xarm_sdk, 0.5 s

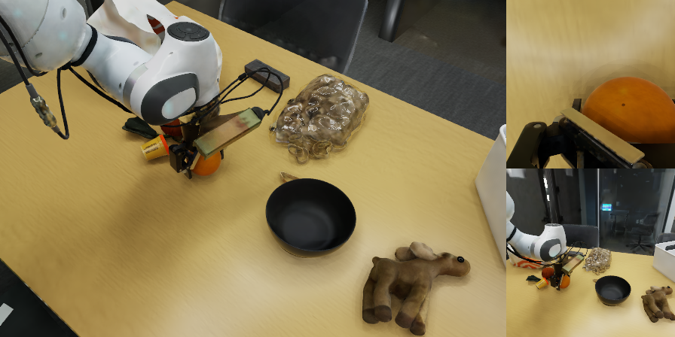R 557 23 15, 2 2 -100, -99 14 -1, 84. Camera 138 -466 735, 51 42 -75, 65 -76 1
arm.set_servo_cartesian([557.5, 23.2, 14.7, -179.1, 1.4, -98.1])
arm.set_gripper_position(811)

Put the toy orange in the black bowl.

arm.set_servo_cartesian([559.5, 23.5, 15.3, -179.1, 1.4, -98.0])
arm.set_gripper_position(807)
